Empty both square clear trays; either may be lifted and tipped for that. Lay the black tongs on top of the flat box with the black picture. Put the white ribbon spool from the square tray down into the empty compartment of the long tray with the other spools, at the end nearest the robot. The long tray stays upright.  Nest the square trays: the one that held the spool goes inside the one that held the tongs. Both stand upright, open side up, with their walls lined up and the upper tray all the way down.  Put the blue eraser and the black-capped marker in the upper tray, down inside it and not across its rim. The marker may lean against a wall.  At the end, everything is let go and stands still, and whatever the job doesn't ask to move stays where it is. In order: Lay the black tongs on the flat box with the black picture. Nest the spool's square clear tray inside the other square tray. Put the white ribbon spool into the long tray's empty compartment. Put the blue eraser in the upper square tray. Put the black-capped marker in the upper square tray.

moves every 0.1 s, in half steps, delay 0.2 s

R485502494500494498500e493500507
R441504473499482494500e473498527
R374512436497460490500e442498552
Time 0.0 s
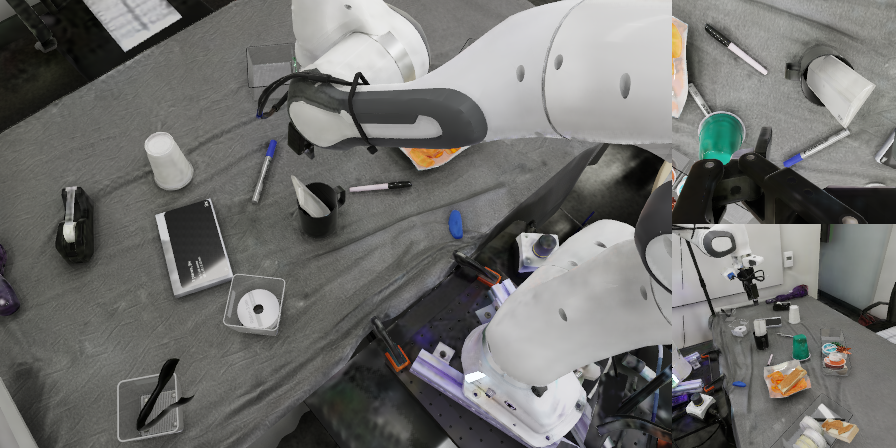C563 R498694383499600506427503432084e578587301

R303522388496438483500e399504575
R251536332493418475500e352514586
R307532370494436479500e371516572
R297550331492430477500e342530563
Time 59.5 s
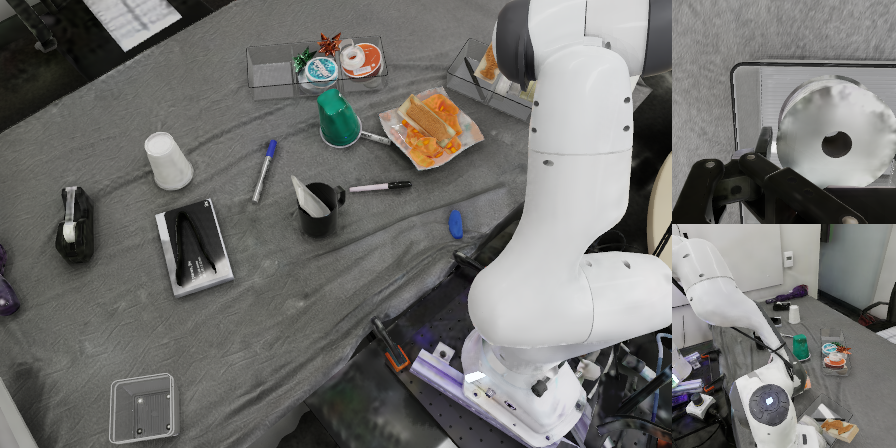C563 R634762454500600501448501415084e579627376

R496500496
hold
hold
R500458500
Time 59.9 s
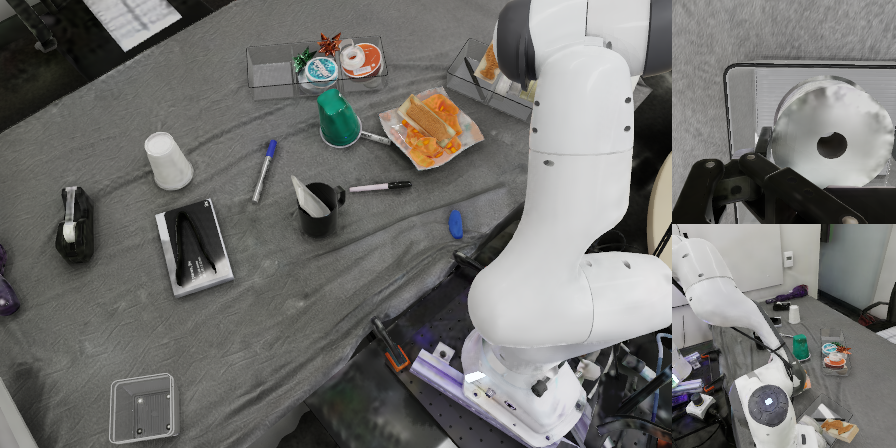C563 R633762454499600501448500415084e579626376

R502416500
R498386482498506498500
R496368459498510496500
R488398428496518496500
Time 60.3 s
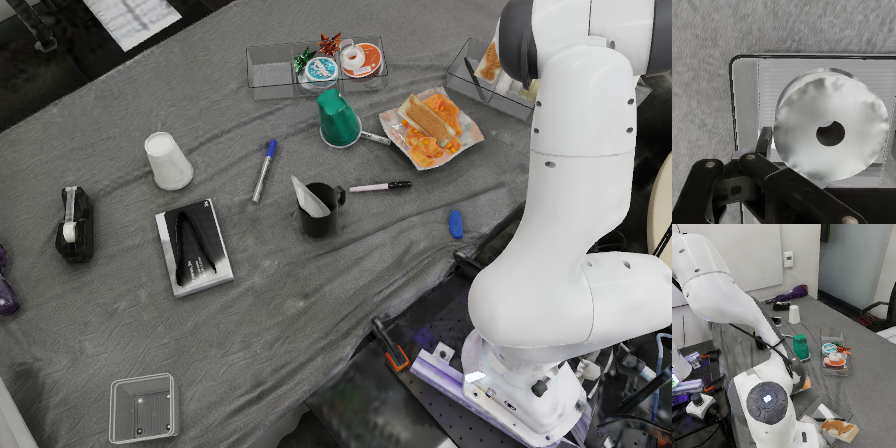C563 R633755455497600502448500415084e578622373

R478434405494526495500
R477468397494528495500
R478486393495530493500
R481492395497530492500
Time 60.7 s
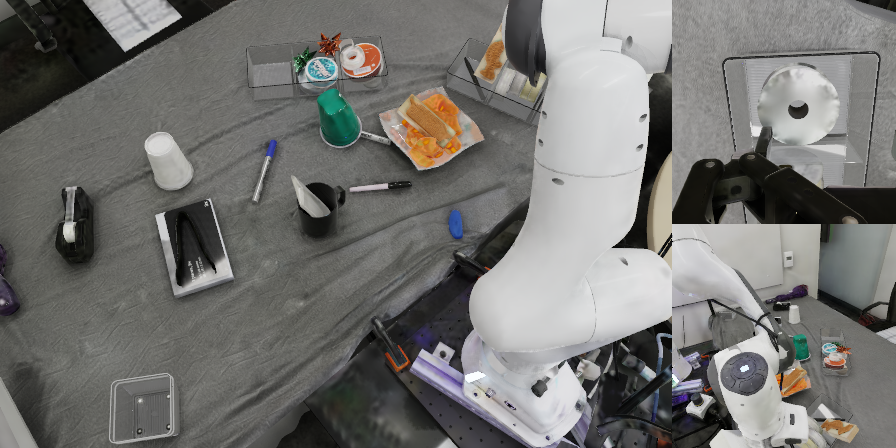C563 R630742443495600501439498420084e576610363

R484490404497530490500
R480486407499532490500
R476484411499532490500
R475482417501532490500
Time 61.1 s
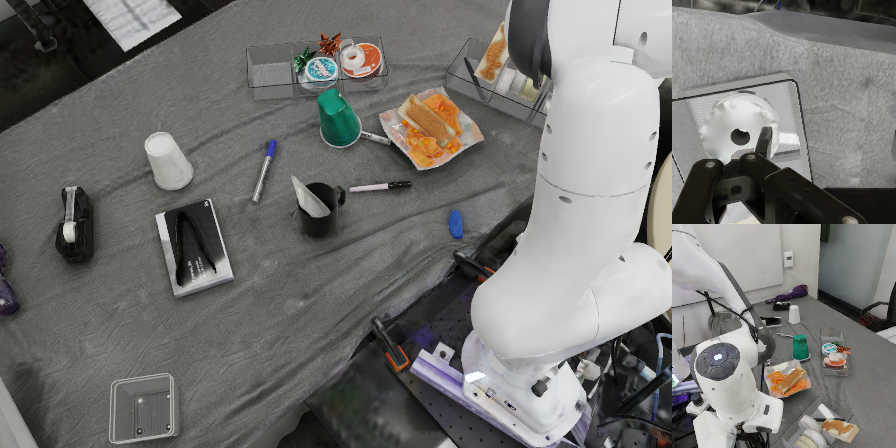C563 R626742429496600500429497429084e574603355

R467482418501532492500
R463482419503534492500
R462482427503534492500
R455484431505534492500
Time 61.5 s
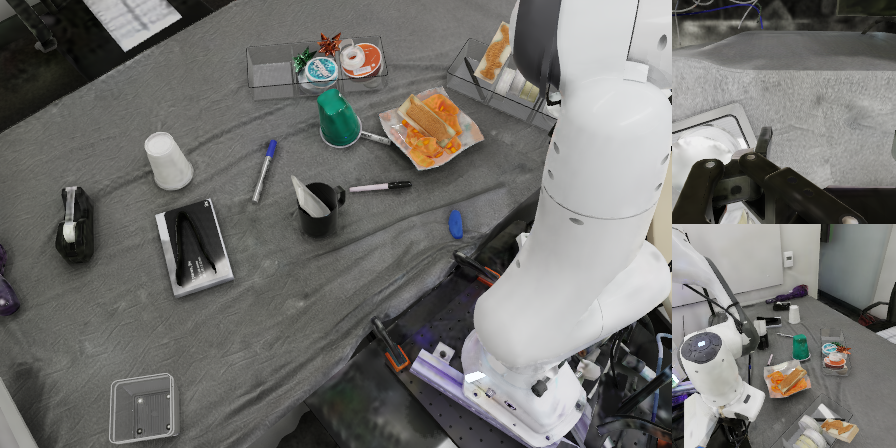C563 R621742417497600498421496439084e573598347

R449484434505536492500
R450484440505534494500
R444486444507536495500
R439486447508536497500
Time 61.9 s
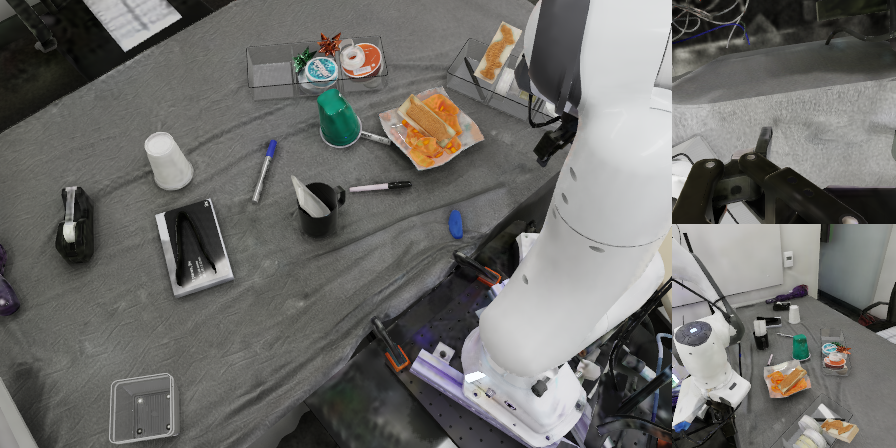C563 R612742404499600497412498453084e576592335

R439486453508536499500
R428488458510536501500
R423488465512538501500
R431490472512536501500
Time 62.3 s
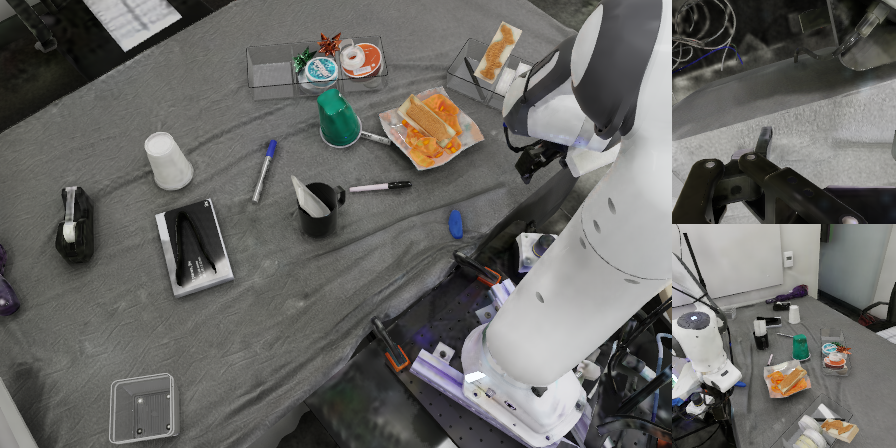C563 R603742394501600495407499464084e582589325

R428492476512536501500
R430496478510538499500
R434500481508536497500
R431504484506536497500
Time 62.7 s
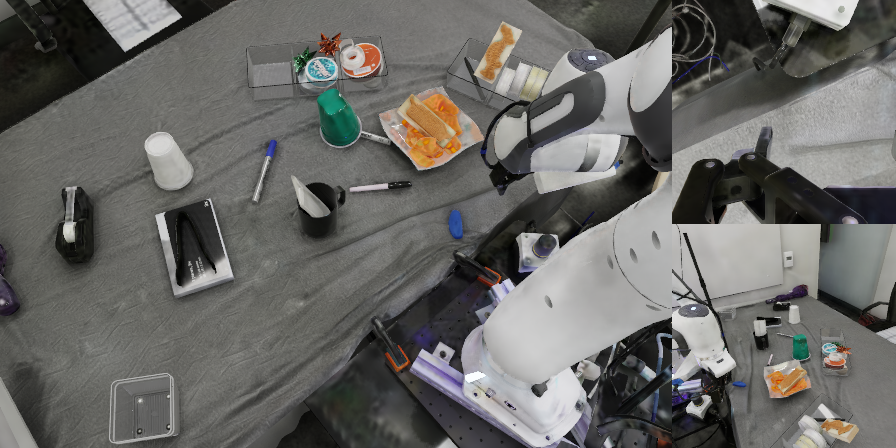C563 R589742387499600498402498481084e589588316

R431506486504534496500
R435506491504532496500
R458504499504524496500
R466504502504522496500
